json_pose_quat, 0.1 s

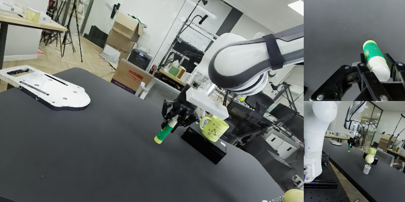R 502 390 104, -1 3 -100, -33 94 3, 32. Camera 12 474 343, 93 3 -36, 21 -85 48
{"arm": {"position": [0.502, 0.390, 0.104], "rotation": [0.000, -0.168, 0.986, 0.017], "gripper": 0.032}}

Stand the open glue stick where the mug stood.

{"arm": {"position": [0.508, 0.388, 0.091], "rotation": [-0.002, -0.163, 0.987, -0.001], "gripper": 0.000}}
